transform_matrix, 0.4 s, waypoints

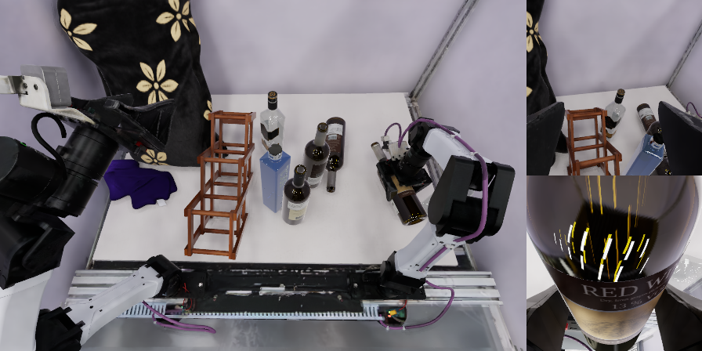R 267 -387 61, -2 1 -100, 22 -97 -2, 74. L 204 212 537, 93 -34 17, -37 -91 21, 84. Camera -112 13 853, 49 3 -87, 1 -100 -3
right matrix: 0.975 0.223 -0.015 0.267 0.224 -0.975 0.013 -0.387 -0.012 -0.016 -1.000 0.061; gripper: 0.074
left matrix: -0.087 -0.368 0.926 0.204 0.258 -0.906 -0.336 0.212 0.962 0.210 0.174 0.537; gripper: 0.084

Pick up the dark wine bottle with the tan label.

right matrix: 0.975 0.224 0.011 0.271 0.224 -0.975 0.005 -0.389 0.012 -0.002 -1.000 0.074; gripper: 0.034
left matrix: -0.088 -0.368 0.926 0.204 0.259 -0.906 -0.336 0.212 0.962 0.210 0.175 0.538
